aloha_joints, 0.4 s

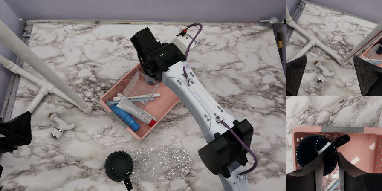R joints 33 140 137 -66 37 71, 491 -68 113, 55 -34 -76, -65 -74 -14, 25. L joints 16 32 41 -20 13 -14, 255 335 272, 98 6 -20, 11 -96 27, 86. Camera 148 0 756, 34 1 -94, 2 -100 0
[0.287, 0.564, 0.711, -0.340, 0.227, -0.243, 1.00, 0.576, 2.443, 2.389, -1.159, 0.645, 1.237, 0.28]

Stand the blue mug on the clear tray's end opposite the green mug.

[0.287, 0.564, 0.711, -0.340, 0.227, -0.243, 1.00, 0.577, 2.423, 2.252, -1.046, 0.678, 1.224, 0.29]
